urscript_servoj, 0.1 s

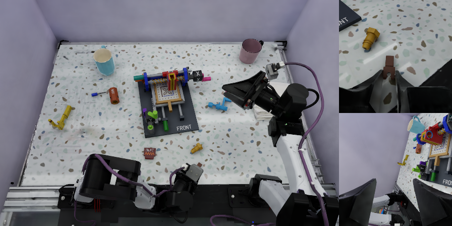R joints -8 55 36 17 -57 66, 280 -177 285, 65 76 -3, 26 -26 -93, 70. L joints -97 114 36 50 -58 -25, 92 -87 18, 79 -56 -25, -57 -82 2, 21. Camera -168 10 949, 48 0 -88, -1 -100 0
servoj([-0.1383, 0.9668, 0.6252, 0.2891, -1.0007, 1.1550]) # right
rq_move(48) # right
servoj([-1.6980, 1.9907, 0.6260, 0.8795, -1.0206, -0.4437]) # left
rq_move(192) # left

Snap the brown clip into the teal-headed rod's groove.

servoj([-0.0571, 0.9838, 0.6418, 0.3106, -0.9160, 1.1514]) # right
rq_move(167) # right
servoj([-1.6999, 1.9008, 0.6333, 0.8029, -1.0178, -0.4023]) # left
rq_move(255) # left
